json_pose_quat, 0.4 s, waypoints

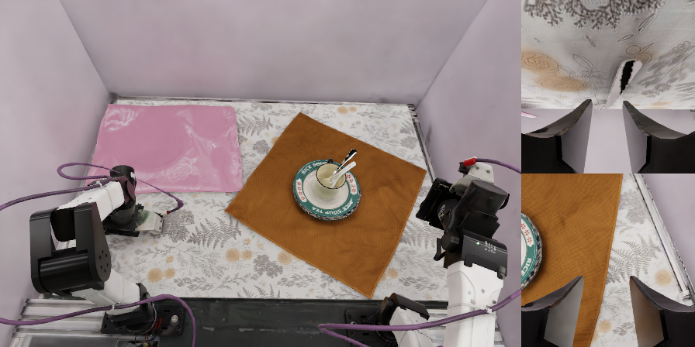R 241 -398 201, 75 -29 -59, -36 -93 0, 49. L 237 453 19, -2 34 -94, -100 -7 0, 34. Camera -96 28 878, 52 -1 -85, 2 -100 2
{"right": {"position": [0.241, -0.398, 0.201], "rotation": [0.082, 0.876, -0.165, 0.446], "gripper": 0.049}, "left": {"position": [0.237, 0.453, 0.019], "rotation": [0.118, -0.721, 0.670, 0.127], "gripper": 0.034}}

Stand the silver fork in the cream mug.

{"right": {"position": [0.241, -0.398, 0.200], "rotation": [0.079, 0.876, -0.168, 0.445]}, "left": {"position": [0.233, 0.451, 0.013], "rotation": [0.111, -0.718, 0.675, 0.129]}}
